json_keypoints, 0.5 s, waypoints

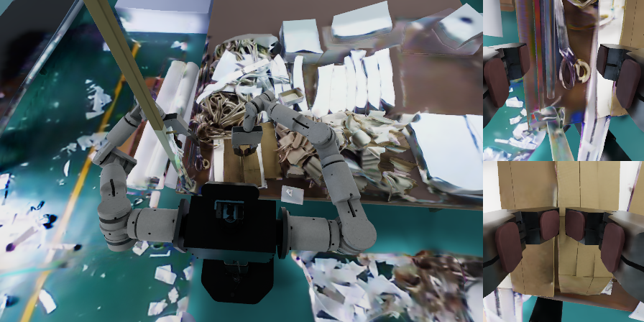R 539 -7 79, 5 7 -100, 12 -99 -7, 12. L 555 312 133, 7 -26 -96, -1 -97 26, 102. Camera -199 -45 1393, 46 3 -88, 6 -100 0
{"right": {"points": [533.0, -16.1, 198.1, 537.0, 8.8, 79.6, 541.0, -23.3, 77.5]}, "left": {"points": [547.2, 343.3, 248.5, 554.5, 253.7, 148.5, 555.8, 371.2, 117.2]}}

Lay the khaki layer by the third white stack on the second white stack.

{"right": {"points": [526.3, 25.3, 201.2, 529.6, 50.7, 82.9, 533.3, 19.1, 80.5]}, "left": {"points": [547.1, 340.5, 248.1, 554.2, 250.5, 148.4, 555.6, 367.7, 116.7]}}
